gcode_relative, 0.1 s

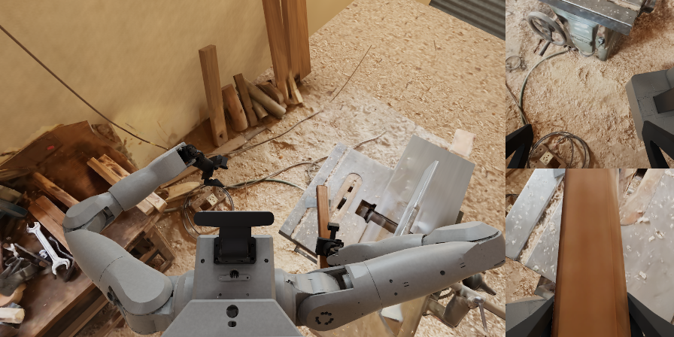R 274 -374 133, 55 -6 -84, -15 -99 -3, 52. L 549 64 222, -12 -66 -74, -98 18 -1, 89. Camera -95 -22 1397, 50 -3 -86, -2 -100 3

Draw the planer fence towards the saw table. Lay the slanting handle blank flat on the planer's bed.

T1 G91 G1 X-12.2 Y-5.5 Z-0.8 A-0.1 B-0.2 C-2.0 S11.4
T2 G91 G1 X0.0 Y0.0 Z0.0 A0.0 B0.0 C0.0 S90.0
